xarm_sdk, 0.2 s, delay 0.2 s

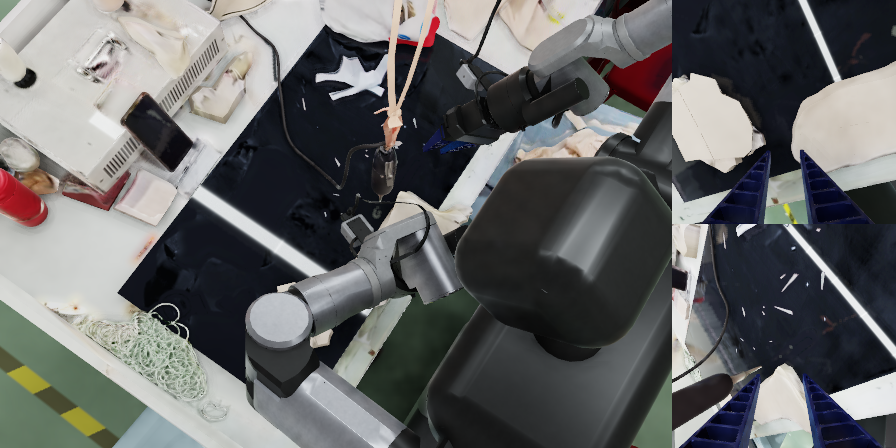R 273 -291 91, 50 37 -79, -55 -57 -61, 45. L 250 -3 46, 30 14 -94, -41 -87 -26, 31. Camera 157 207 1226, 16 -23 -96, -83 -56 0
right.set_servo_cartesian([273.2, -291.0, 91.5, -142.0, -4.7, -47.6])
right.set_gripper_position(368)
left.set_servo_cartesian([249.7, -3.5, 46.1, -164.6, -12.0, -28.5])
left.set_gripper_position(251)

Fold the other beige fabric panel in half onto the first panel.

right.set_servo_cartesian([274.3, -291.5, 92.4, -142.0, -4.9, -47.4])
right.set_gripper_position(372)
left.set_servo_cartesian([250.7, -4.6, 39.6, -164.3, -11.4, -28.5])
left.set_gripper_position(252)
